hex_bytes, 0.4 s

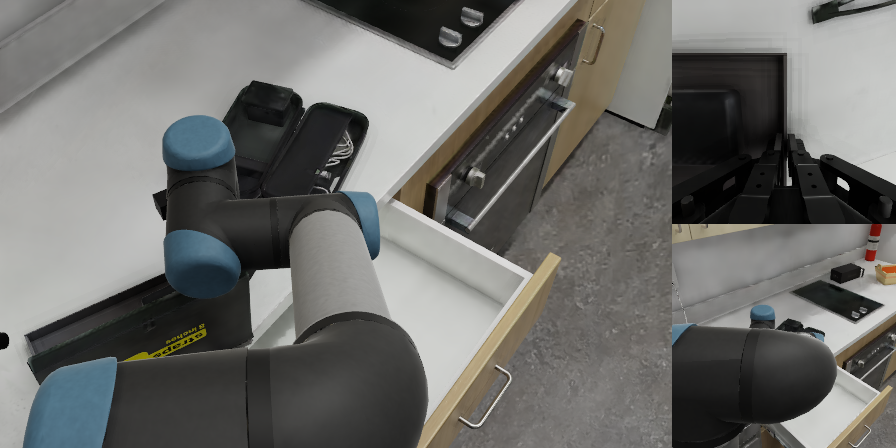R -148 928 640, 1 100 -1, 86 0 51, 4. Camera 952, 0 77 64, 100 0 0

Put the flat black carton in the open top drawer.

7FD8075BD800800800FF4
